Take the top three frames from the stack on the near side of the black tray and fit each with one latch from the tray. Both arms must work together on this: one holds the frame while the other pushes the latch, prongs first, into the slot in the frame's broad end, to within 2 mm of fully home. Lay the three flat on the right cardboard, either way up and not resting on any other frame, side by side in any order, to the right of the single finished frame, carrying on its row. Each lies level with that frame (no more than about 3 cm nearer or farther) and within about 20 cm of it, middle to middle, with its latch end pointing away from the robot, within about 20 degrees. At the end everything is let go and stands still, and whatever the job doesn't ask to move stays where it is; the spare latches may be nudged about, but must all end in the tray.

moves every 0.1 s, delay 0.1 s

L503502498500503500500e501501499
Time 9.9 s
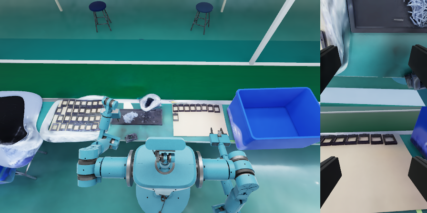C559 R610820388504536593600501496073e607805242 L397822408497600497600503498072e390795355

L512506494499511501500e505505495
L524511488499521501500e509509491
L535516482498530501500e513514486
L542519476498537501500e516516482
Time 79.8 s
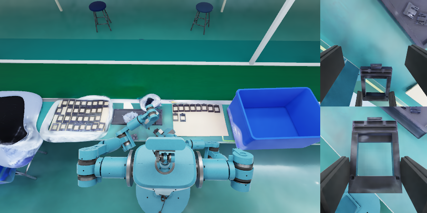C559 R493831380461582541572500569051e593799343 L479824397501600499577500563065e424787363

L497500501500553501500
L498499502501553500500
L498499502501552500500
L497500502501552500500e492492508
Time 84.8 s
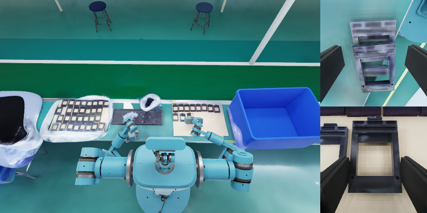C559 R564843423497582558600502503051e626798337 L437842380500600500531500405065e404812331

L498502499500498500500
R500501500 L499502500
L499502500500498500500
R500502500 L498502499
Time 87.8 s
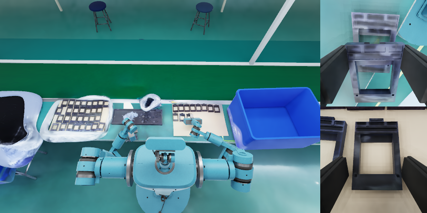C559 R563846423497582557600502503057e625799336 L435842379499600500539500408051e406812329

R501496501 L500490501
R501497501 L500493501
R501495500 L501497500500495500490
R501493499 L500499500500491500490
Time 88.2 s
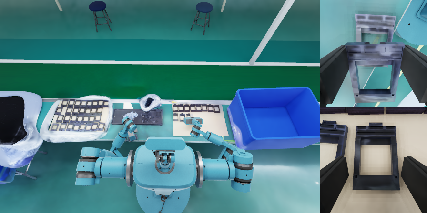C559 R564844423497582557600502503057e626799337 L435838379499600500540500408051e408812331

R501493499 L500500500500491500490
R500494499 L501500500500491500490e500500500
R500495499 L501500500500492500490e498500501
R500495499 L499500500500494500490
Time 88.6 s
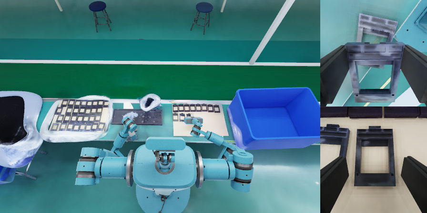C559 R564842423497582557600502503057e626798337 L436838379500600500553500415051e410812331

R500496499 L500500500500494500490
R500496499 L500500500500494500490
R501496499 L500500500500495500490
R500497499 L500500500500496500490
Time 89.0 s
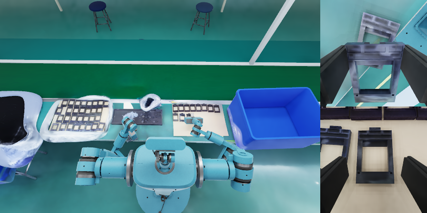C559 R564840422497582557600502503057e626798337 L436838379500600500559500420051e410812330

R500497500 L500500500500496500490
R500497500 L500500500500496500490e495500502
R500497500 L500500500500497500490e493500502
R500498499 L499500500500497500490
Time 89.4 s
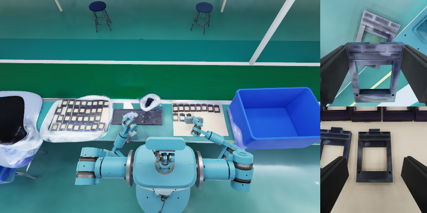C559 R564839422497582557600502503057e626798338 L436838379500600499565500424051e411812330

R501498499 L500500500500496500490
R501498500 L500500500500497500490
R500497500 L500500500500497500490
R500497499 L500500500500496500490
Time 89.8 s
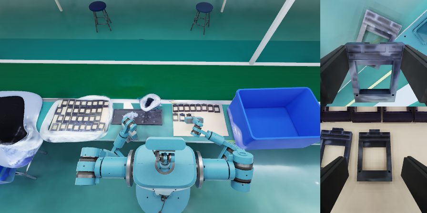C559 R564838422497582557600502503057e626798338 L436838379500600500568500427051e410812330

R500498499 L501500500500496500490e495500502
R500498500 L500500500500497500490e494500502
R500497500 L499500500500497500490
R500498500
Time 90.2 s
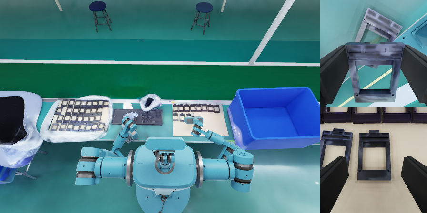C559 R564837422497582557600502503057e626798338 L436838378500600499572500431051e411812330

L500500500500476500490
L500500500500452500490
L502501499500447499490
L502500499500447499490e530498490
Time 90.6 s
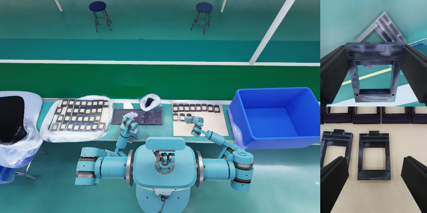C559 R564837422497582557600502503057e626797338 L436838379500600500596500472051e419812327

L502500498499447500490e526496493
L501500499499447500490
L502500499500447499490
L502500499500447499490e518495495
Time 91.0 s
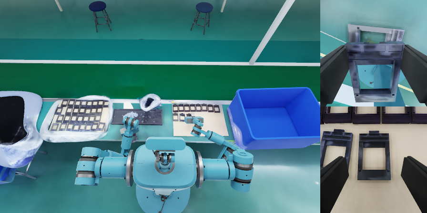C559 R564837422497582557600502503057e626797338 L436838379500600500579500561051e432810323

L502501499500470500490e501500500
L499500500500495500490
L500500500
hold
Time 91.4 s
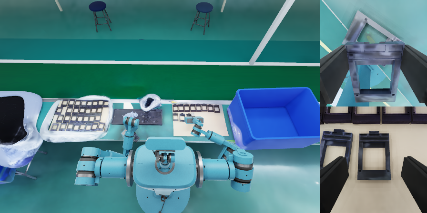C559 R564837422497582557600502503057e626797338 L437838379501600500561499579051e436809322

hold
hold
R477501491499494500500e490502502
R420504464498478499500e466506505
R364501430498462499500e440508507
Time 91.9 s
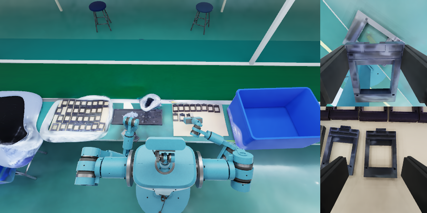C559 R550837416490583555599501517057e620798339 L437838379501600500561499580051e436809322

R409499451499475500500e459505504
R410492440501474501500e456503502
R391487416502464500500e444501501
R414486429502471501500e453500499
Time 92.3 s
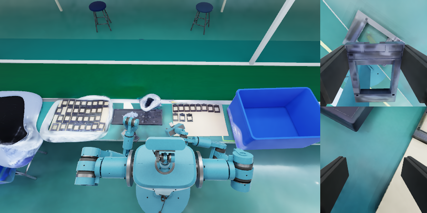C559 R509835392469583547583500556057e604800341 L437838379501600500561499580051e436809322

R467493471501489501500e481499499
R494499494
hold
hold
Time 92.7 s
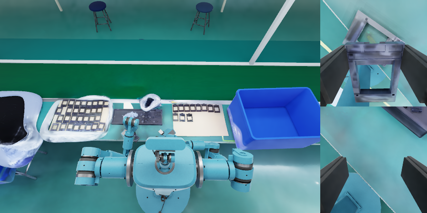C559 R494833380460582541572500569057e593800341 L437838379501600500561499580051e436809322

hold
L504499504501501500490e499500502
L517497513502503499490e498498509
L533494524504505498490e496496517
L546491530505506498490e494494524
L556490528505508497490e492491530
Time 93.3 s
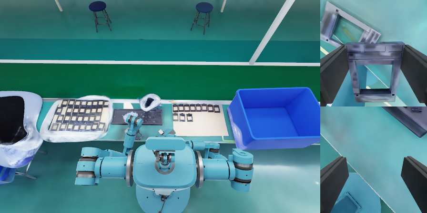C559 R494833380460582541572500569057e593800341 L447836386504600504564495576051e435808327

L560492522503508498490e491489533
L559496513501507499490e492486534
L554500504499506501490e492485533
L544505495497504503490e492484531
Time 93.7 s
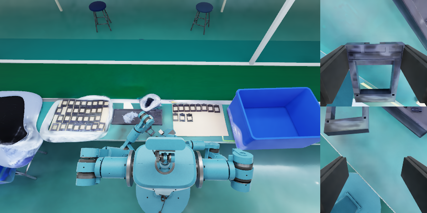C559 R494833380460582541572500569057e593800341 L473834392508600506571491570051e431803340

L532508491497502504490e492485527
L520510490497500504490e493487522
L511510491497499504490e495490516
L505506495498500503490e497493510
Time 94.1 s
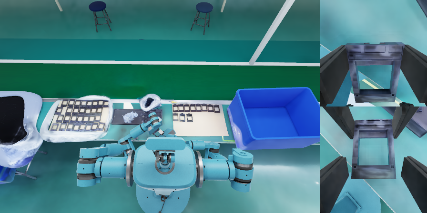C559 R494833380460582541572500569057e593800341 L486838388503600500572498569051e429797351

L502502499e499497504
hold
hold
hold
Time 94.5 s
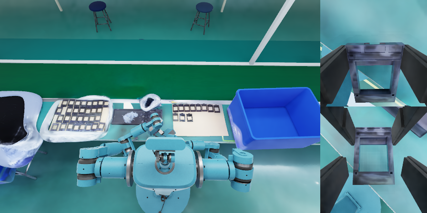C559 R494833380460582541572500569057e593800341 L487839387501600499573500569051e429796353

hold
R500502500500500500508
R499503501500500500508
R499504501
R500504501
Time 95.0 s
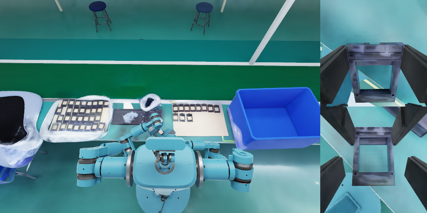C559 R494834380460582541572500569065e593800341 L487839387501600499573500569051e429796353

R500504501
R499503501
R499503501
R500502500
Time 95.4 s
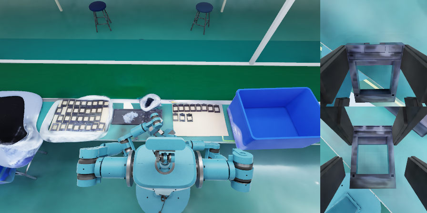C559 R493835380460582541572500569065e594800341 L487839387501600499573500569051e429796353

R500501500
R500502500
R500502500
R500503500
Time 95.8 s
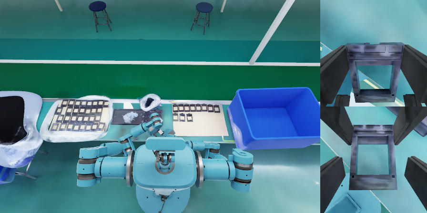C559 R493836380460582541572500569065e594800341 L487839387501600499573500569051e429796353

R500503500
hold
R500502500
R500502500
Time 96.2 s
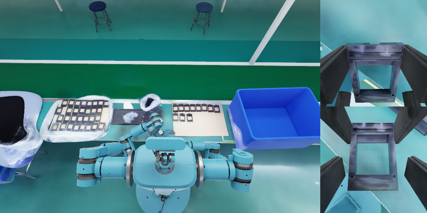C559 R493837380460582541572500569065e594801340 L487839387501600499573500569051e429796353

R500502500
R500502500
R500502500
R500501500500500500476
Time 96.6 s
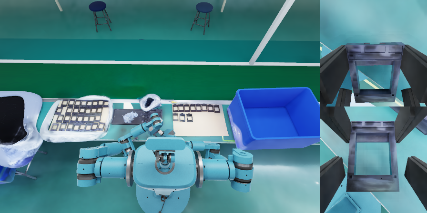C559 R493837380460582541572500569065e594801340 L487839387501600499573500569051e429796353

R500500500500500500476
R500501500500500500487
R500501500500500500490
R501500500500500500490
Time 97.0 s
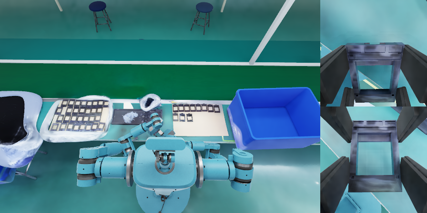C559 R493838380460582541572500570051e594801340 L487839388501600500572499569051e429796353

R501500500500500500490
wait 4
L500500500500500500514
L500500500500500500510
hold
hold
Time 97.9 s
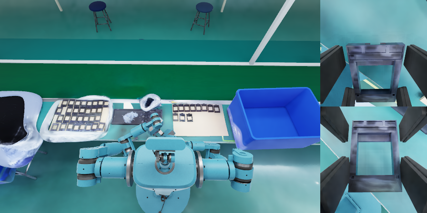C559 R493838380460582541572500569051e594801340 L487839387501600500573499569061e429796353

hold
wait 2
L501495499
L502490499
L497486505
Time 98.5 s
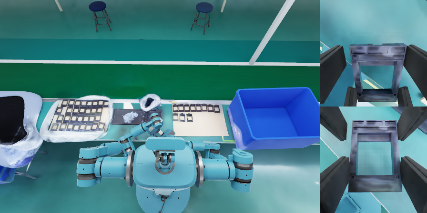C559 R493838380460582541572500569051e594801340 L486838387501600499572500569061e429795353

L491483509
L493489506
L499497502
hold
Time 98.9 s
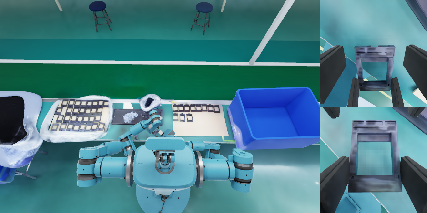C559 R493838380460582541572500569051e594801340 L485833390501600500572499569061e429793356

hold
L493504506500495500500e493500502
L475512523500483501500e478498509
L452520543499469502500e462494517
L435520557499460502500e451489521
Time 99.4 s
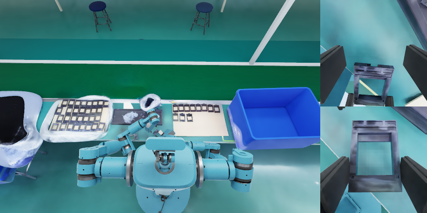C559 R493838380460582541572500569051e594801340 L475838399500600499553501585061e420792359

L428515560501458501500e448486520
L434508552502464500500e454487515
L455503533501477499500e470490509
L482500513501491500500e488496503
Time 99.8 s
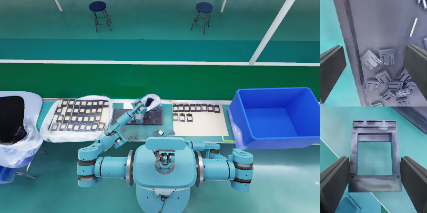C559 R493838380460582541572500569051e594801340 L452842419500600500507500600061e405788366

L496500502
hold
hold
hold
L500501500500500500462
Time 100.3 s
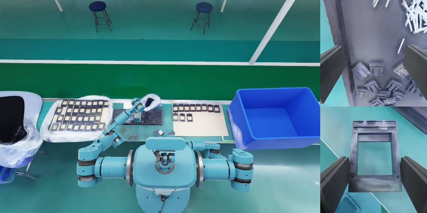C559 R493838380460582541572500569051e594801340 L449842421500600500502500600061e402787366

L500502500500500500462
L500502500500500500474
L499502500500500500490
L499502501
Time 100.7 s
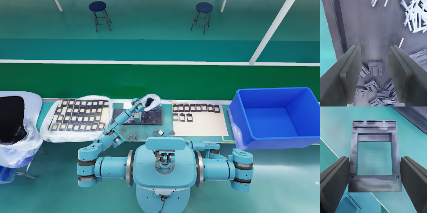C559 R493838380460582541572500569051e594801340 L449842421501600501502499600026e402787366

L499503500
L499503500
L500503500
hold
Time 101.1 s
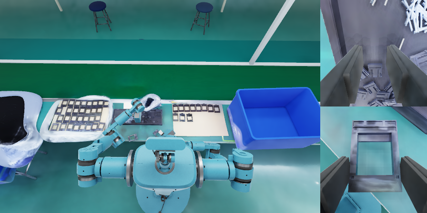C559 R493838380460582541572500569051e594801340 L449843422501600501502499600024e402787366

hold
L501502500
L501503500
L501502500
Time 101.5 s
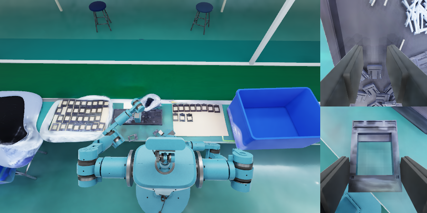C559 R493838380460582541572500569051e594801340 L449844422501600501502499600024e402787366

L501502501
L501502501
L501501500
hold
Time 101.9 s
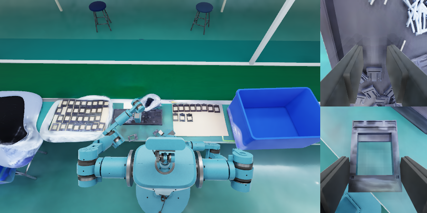C559 R493838380460582541572500569051e594801340 L449845422500600501502499600024e402787366

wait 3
L499501500
L497503500
L500503500
L502502500
L500502500
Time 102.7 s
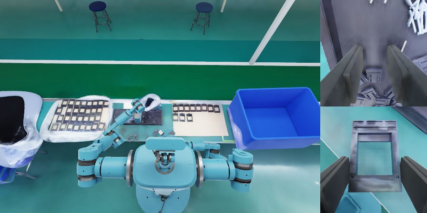C559 R493838380460582541572500569051e594801340 L449846422500600501502499600024e402788366

L498502500
L498502500
L500501500
L502499500
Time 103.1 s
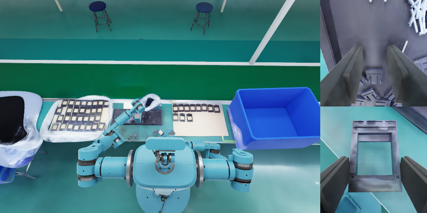C559 R493838380460582541572500569051e594801340 L449846422501600501502499600024e402788366

L503499501
L503499501
L502499500
L503500500
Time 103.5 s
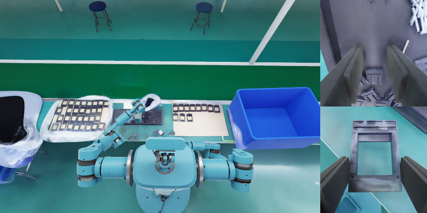C559 R493838380460582541572500569051e594801340 L450846422500600500502500600024e403788366

L502500500
L502499500
L502499500
L502500500
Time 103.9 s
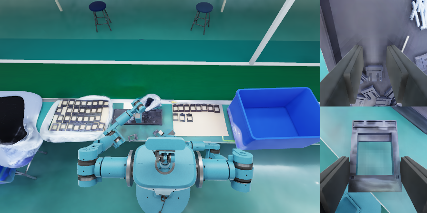C559 R493838380460582541572500569051e594801340 L451846422501600500502500600024e403788366

L502500500
L503500500
L503500500
hold
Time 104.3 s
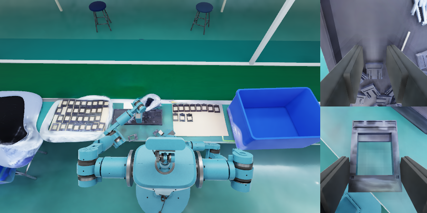C559 R493838380460582541572500569051e594801340 L452846422500600500502500600024e404787366

hold
hold
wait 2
L500500500500500500483
L500500500500500500483
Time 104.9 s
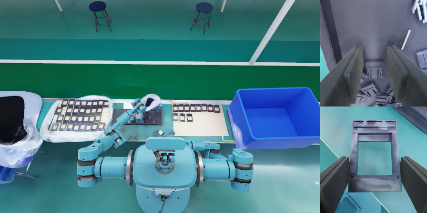C559 R493838380460582541572500569051e594801340 L452846422500600500502500600020e404787366

L500500500500500500491
L500500500500500500491
L500500500500500500491
L501496500
L501493499
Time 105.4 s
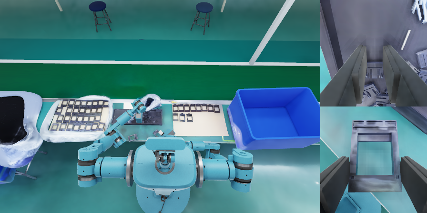C559 R493838380460582541572500569051e594801340 L452846422500600500502500600017e404787366

L499482500
L497473500
L498483501
L500496502
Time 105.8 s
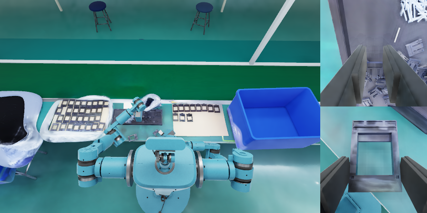C559 R493838380460582541572500569051e594801340 L452838422500600501503499600017e404785368

hold
hold
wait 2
L503501497500503500490e502501499
L511503490500511501490e509505495
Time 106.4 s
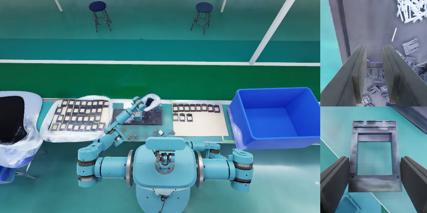C559 R493838380460582541572500569051e594801340 L452838422500600501504499600017e406786367

L521505481500521503490e517510491
L530506473501528504490e524513487
L536504468502532504490e528515484
L538502466501534504490e530514482
